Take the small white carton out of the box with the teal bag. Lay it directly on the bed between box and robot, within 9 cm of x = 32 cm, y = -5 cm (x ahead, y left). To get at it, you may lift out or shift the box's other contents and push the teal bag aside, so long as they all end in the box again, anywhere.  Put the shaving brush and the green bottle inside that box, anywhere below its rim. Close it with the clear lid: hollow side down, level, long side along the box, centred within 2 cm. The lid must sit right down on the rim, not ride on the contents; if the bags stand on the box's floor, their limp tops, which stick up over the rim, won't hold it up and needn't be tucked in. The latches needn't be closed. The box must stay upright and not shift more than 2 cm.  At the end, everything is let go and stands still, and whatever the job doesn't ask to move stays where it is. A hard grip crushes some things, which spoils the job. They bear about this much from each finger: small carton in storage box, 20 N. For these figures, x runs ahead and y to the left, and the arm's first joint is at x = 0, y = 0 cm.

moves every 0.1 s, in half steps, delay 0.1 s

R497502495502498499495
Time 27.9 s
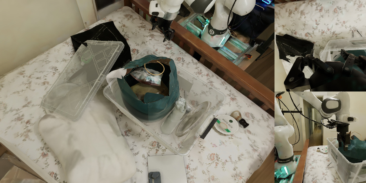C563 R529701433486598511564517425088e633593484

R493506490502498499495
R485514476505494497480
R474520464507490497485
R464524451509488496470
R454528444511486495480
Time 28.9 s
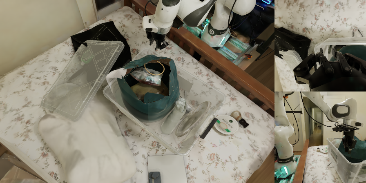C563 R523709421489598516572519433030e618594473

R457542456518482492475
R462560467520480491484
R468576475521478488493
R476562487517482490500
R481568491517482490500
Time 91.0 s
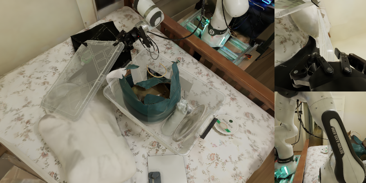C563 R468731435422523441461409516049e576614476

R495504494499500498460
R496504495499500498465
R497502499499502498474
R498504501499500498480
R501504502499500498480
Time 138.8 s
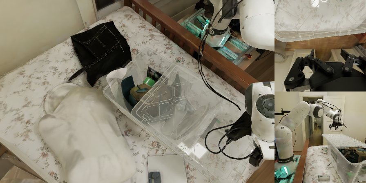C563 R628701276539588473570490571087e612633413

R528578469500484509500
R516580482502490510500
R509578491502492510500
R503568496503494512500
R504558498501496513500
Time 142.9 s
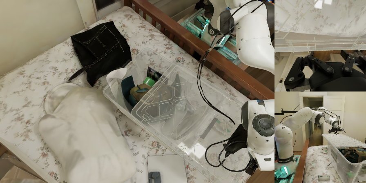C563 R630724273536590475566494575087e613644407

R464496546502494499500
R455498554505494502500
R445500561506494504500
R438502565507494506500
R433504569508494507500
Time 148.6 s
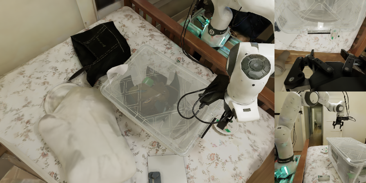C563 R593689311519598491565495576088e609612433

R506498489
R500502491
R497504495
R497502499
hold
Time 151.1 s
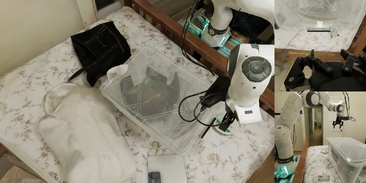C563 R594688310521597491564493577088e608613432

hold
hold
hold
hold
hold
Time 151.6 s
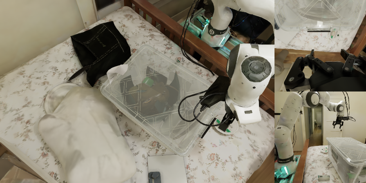C563 R594688310521597491564493577088e608613432

hold
hold
hold
hold
hold
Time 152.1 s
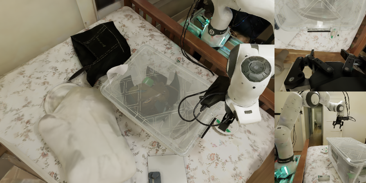C563 R594688310521597491564493577088e608613432

done
